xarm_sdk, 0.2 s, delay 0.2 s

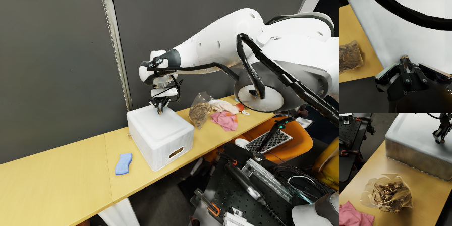R 756 -49 171, 0 0 -100, 54 84 0, 21. Camera 304 386 568, 54 -64 -55, -75 -66 2
arm.set_servo_cartesian([755.8, -49.4, 171.2, 179.8, -0.1, 147.6])
arm.set_gripper_position(198)

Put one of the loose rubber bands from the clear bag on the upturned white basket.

arm.set_servo_cartesian([755.6, -48.0, 172.5, 179.7, -0.1, 148.0])
arm.set_gripper_position(345)
